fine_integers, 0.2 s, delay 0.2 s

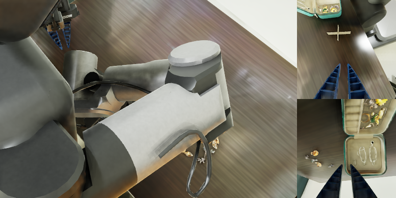R 278 -32 100, 48 -10 -87, 21 98 0, 16. L 224 269 104, -18 -47 -86, -94 34 0, 15. Camera 32 -357 955, 28 35 -89, 78 -62 0
27842,-3184,9989,2734,26135,-726,1643,22390,26852,10381,15342,-21944,4092,1503

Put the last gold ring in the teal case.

27348,-3844,10305,3119,26493,-443,1678,22386,26849,10377,15352,-21939,4086,1588
